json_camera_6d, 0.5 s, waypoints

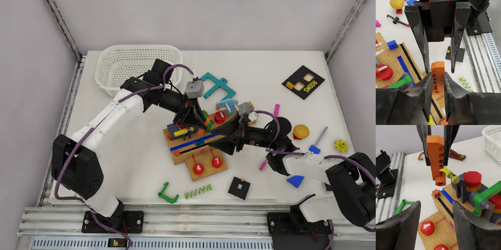R 81 38 871, -98 -17 6, 17 -74 65, 48. L 48 -8 829, 92 36 15, -20 76 -62, 16. Camera 958, -1 -50 -86
{"right": {"position": [0.081, 0.038, 0.871], "rotation": [0.065, -0.646, -0.761, 0.170, -0.744, 0.646], "gripper": 0.048}, "left": {"position": [0.048, -0.008, 0.829], "rotation": [0.340, -0.536, -0.773, -0.197, 0.763, -0.616], "gripper": 0.016}}

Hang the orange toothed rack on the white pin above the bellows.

{"right": {"position": [0.056, 0.019, 0.865], "rotation": [0.095, -0.617, -0.781, 0.185, -0.760, 0.623], "gripper": 0.048}, "left": {"position": [0.048, -0.008, 0.829], "rotation": [0.342, -0.534, -0.773, -0.193, 0.765, -0.614], "gripper": 0.000}}
